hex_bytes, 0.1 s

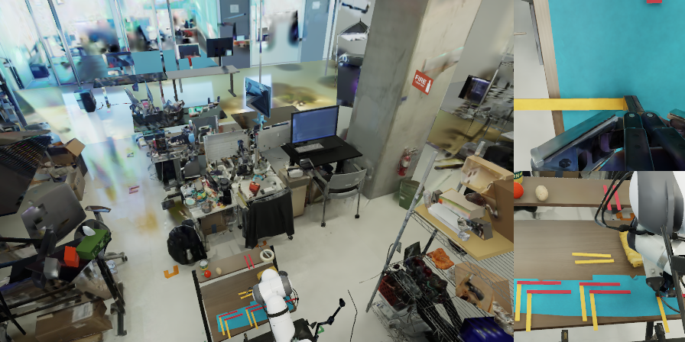R 177 2017 1170, 0 100 -1, -33 1 94, 0. Camera 2040, 0 57 82, 100 0 0

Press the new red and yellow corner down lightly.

7FC801801800800800FFB
